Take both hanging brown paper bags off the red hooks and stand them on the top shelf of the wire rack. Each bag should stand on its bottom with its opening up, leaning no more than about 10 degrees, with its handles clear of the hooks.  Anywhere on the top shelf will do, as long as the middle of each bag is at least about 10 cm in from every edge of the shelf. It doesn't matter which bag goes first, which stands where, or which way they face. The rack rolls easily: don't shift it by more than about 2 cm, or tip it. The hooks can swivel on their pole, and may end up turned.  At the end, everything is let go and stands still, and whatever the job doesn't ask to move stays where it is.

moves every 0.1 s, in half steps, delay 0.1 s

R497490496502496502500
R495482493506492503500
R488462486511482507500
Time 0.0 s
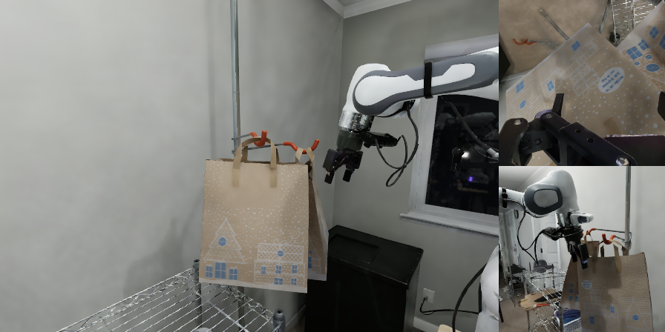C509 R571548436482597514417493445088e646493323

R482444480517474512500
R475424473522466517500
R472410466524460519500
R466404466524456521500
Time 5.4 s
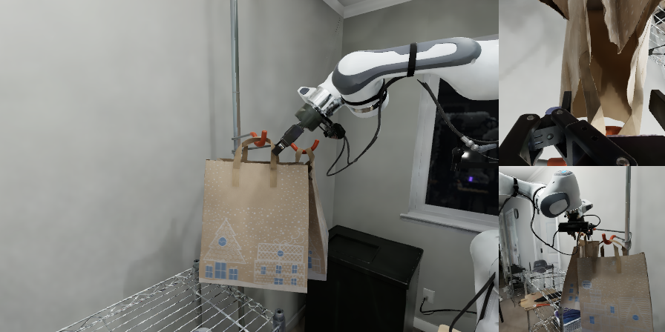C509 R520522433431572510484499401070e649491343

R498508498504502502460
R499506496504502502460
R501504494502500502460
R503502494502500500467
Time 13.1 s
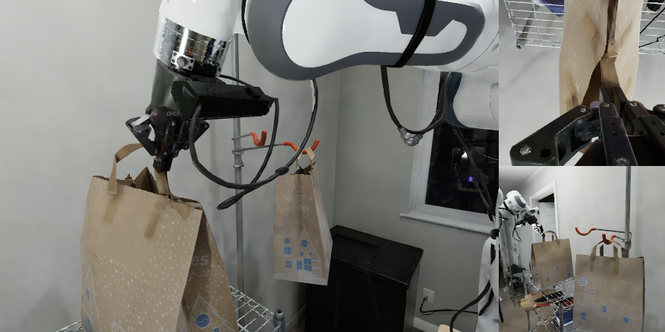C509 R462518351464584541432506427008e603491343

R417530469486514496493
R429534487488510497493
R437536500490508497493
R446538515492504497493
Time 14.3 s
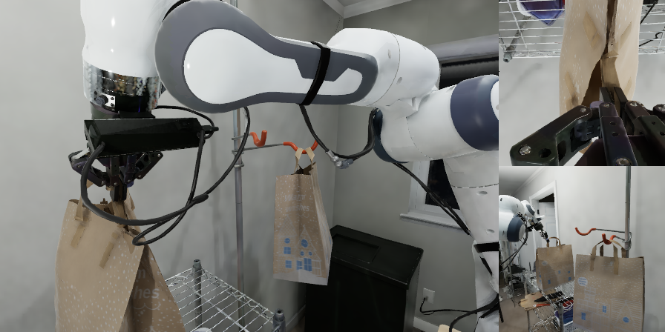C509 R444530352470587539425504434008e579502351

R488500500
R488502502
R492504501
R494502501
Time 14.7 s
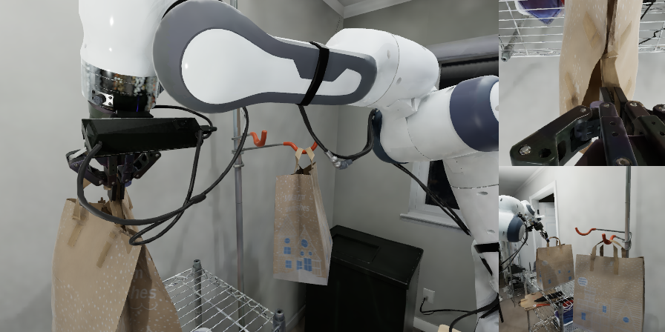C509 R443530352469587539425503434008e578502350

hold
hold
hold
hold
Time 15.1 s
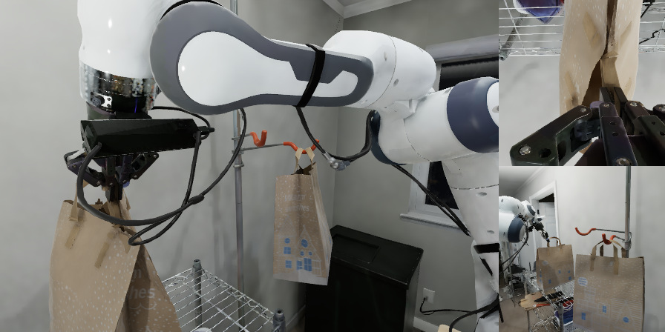C509 R442530352469587539426503433008e578503351

hold
hold
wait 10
R504500500500500500540
R504500500500500500540
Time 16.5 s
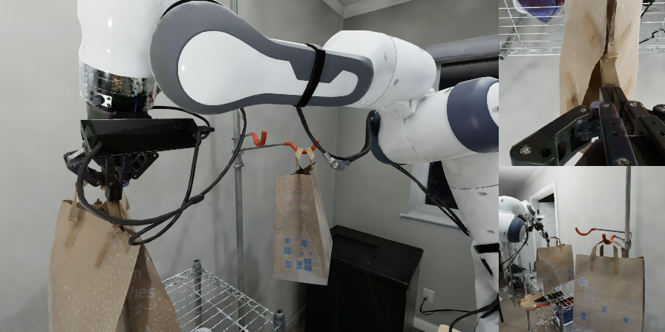C509 R442530352469587539426503433008e578503351

R504502500500500500540
R504502500500500500540
R504500500500500500537
R504502500500500500527
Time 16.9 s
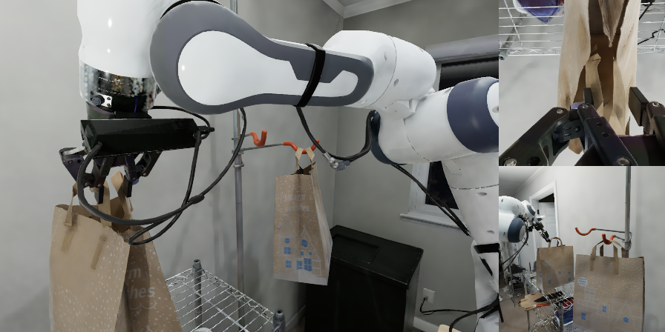C509 R442530352469587539426503433044e578503351

R504502500500500500517
R502502500500500500507
hold
R502504502
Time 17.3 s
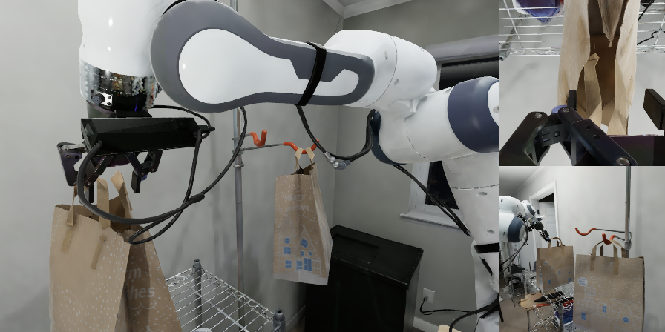C509 R442530352469587538426503433066e578503351

hold
hold
hold
hold
hold
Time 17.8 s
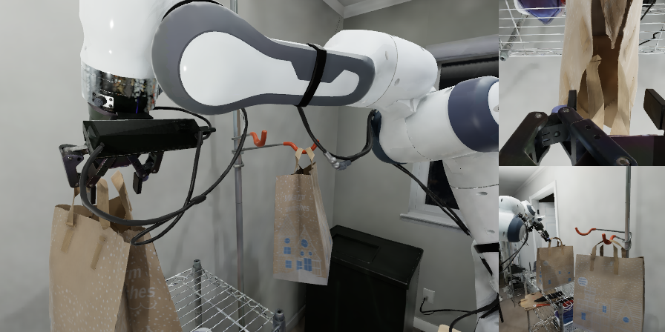C509 R443530352469587539426504433066e578502351

hold
hold
hold
hold
R510492487500502498522
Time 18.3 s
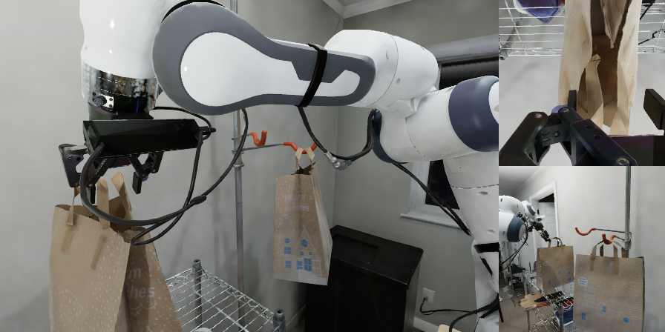C509 R443530352469587539426503433066e578502351

R521484476500502498522
R546468455502502498520
R568456440502504498510
R603454469502514498500
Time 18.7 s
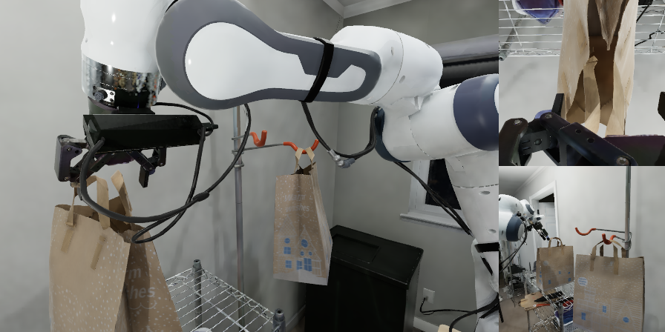C509 R445528349468587538427503432088e581501350

R628458506502524500500
R642470558502534500500
R645482595504538502500
R641490612503540504500
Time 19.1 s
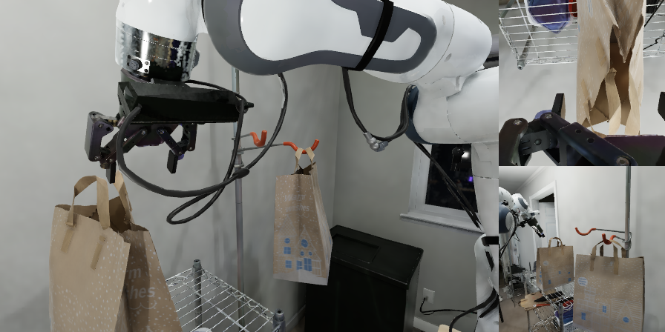C509 R460521349472587539421502438088e593494346

R637494614505540507500
R637494610505540507500
R636490602505538507500
R635486596505536507500
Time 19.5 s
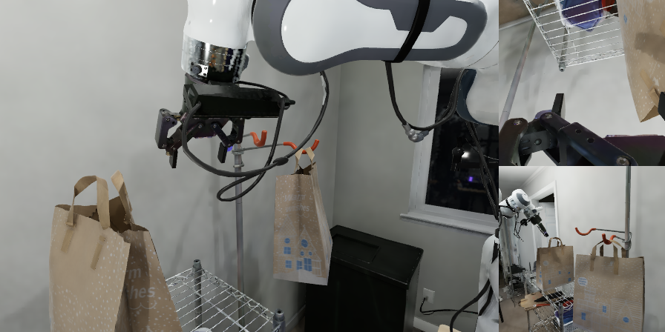C509 R479520367479587544411501455088e611489340

R634484591505534507500
R630482589505532507500
R628482587503530506500
R625480584503528506500
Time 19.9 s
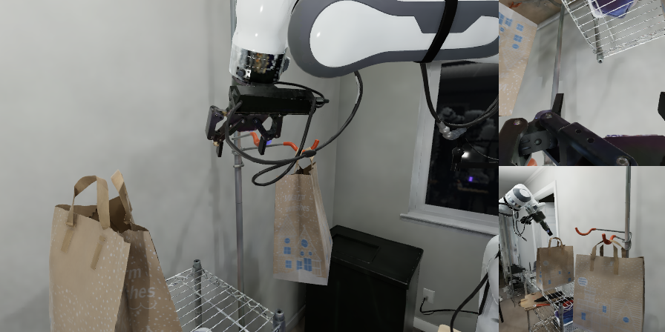C509 R499518383486586549404500472088e625488332

R623480584503526506500
R618480585503526504500
R616480587503526504500
R609482592504528502500
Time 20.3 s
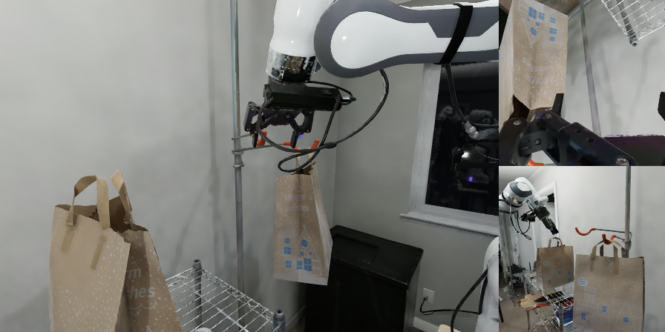C509 R519515398491586551401496490088e634490326

R605484598504528502500
R595488607504530500500
R586490616506532501500
R571496628508534501500
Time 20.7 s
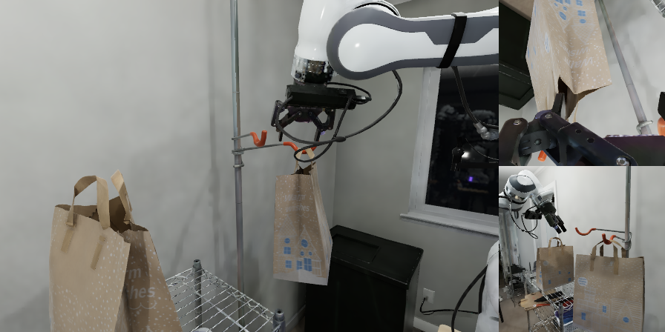C509 R536513413498586551401493507088e638492322

R557500638508536499500
R542502634508536499500
R526504630508536499500
R509500608508530499500
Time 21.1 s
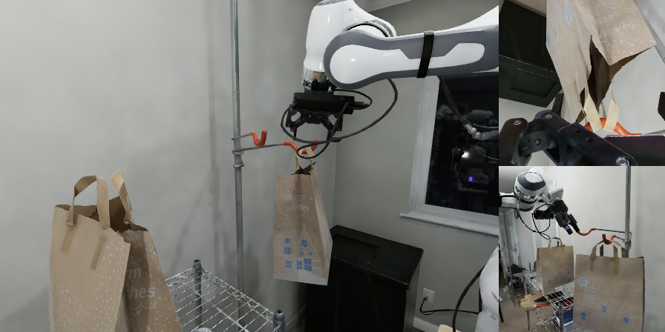C509 R549515432506585552404491525088e636491323

R497494588506524499500
R485484559506514499500
R479478536506508499500
R475476521506504497500
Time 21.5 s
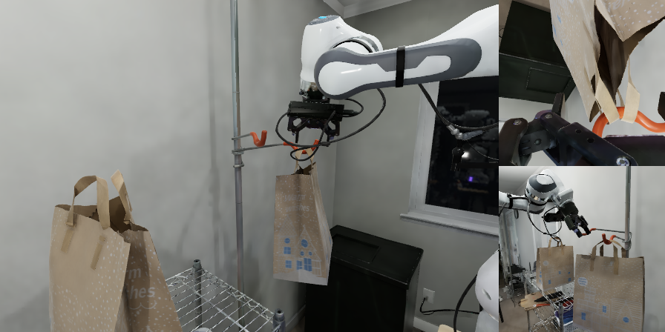C509 R553518443511585551407490536088e631489327

R476476515506502497500
R478476513506502497500
R478478513505502495500
R476482511
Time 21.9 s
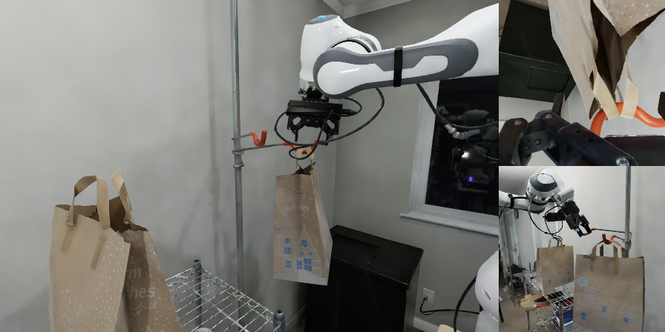C509 R553517444511584553407489536088e631489328

R479488505
R488494500
R496498498
R502498496
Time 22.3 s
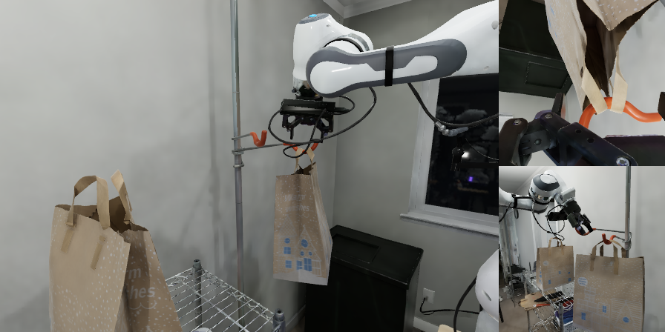C509 R550515446513583554407491537088e628488331

R507498495
R507500495
R504500497
R504502497
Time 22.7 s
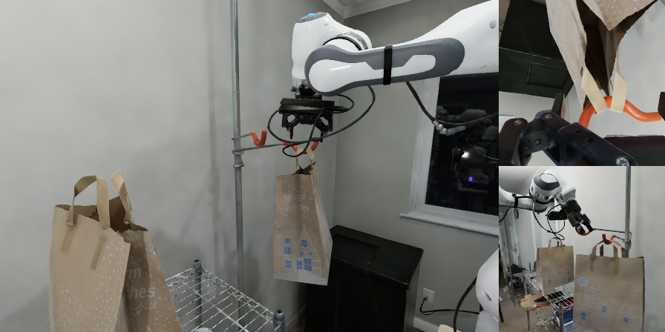C509 R550514446513584553408491537088e628488332

R504502497
R504502497
R504502497
R504502497
R504504497
R504504499
R502506498
R502504500
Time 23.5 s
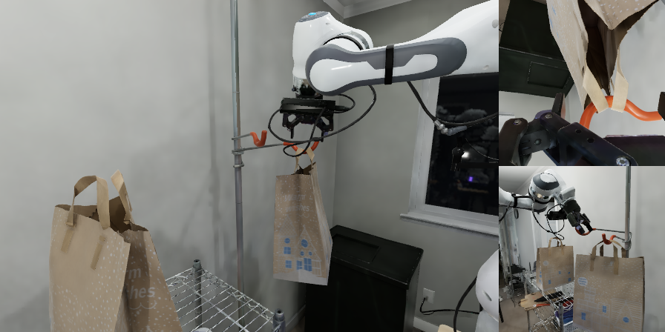C509 R550514445513584553408491537088e628488331

hold
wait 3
R499516512
R497532522502498502500
R497556538
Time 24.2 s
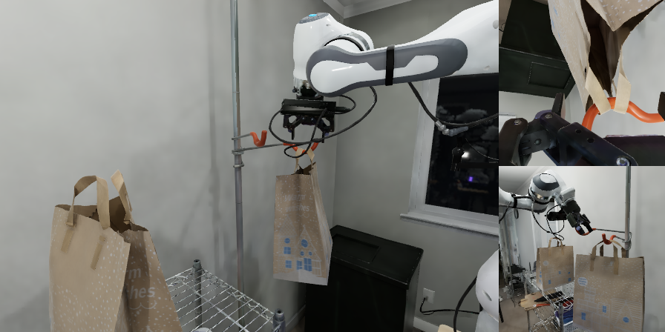C509 R551516446514584553408491537088e629488331

R498568546501496504500
R500566546
R500560544
R501548540
